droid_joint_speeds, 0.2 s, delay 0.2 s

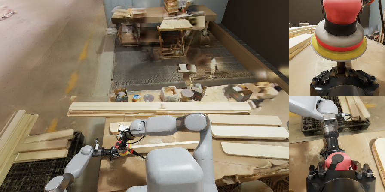R joints -118 -83 88 95 111 -32 -10, 430 215 149, 11 51 -85, 99 -15 3, 62. L joints 12 -29 48 -70 -66 -28 74, 429 176 13, -1 -98 -21, -100 1 0, 19. Camera -99 48 1164, 70 -4 -71, -8 -100 -2

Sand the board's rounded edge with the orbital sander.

[0.01, 0.46, -0.04, 0.67, -0.03, 0.36, 0.32, 0.75, 0.00, 0.00, 0.00, 0.00, 0.00, 0.00, 0.00, 1.00]
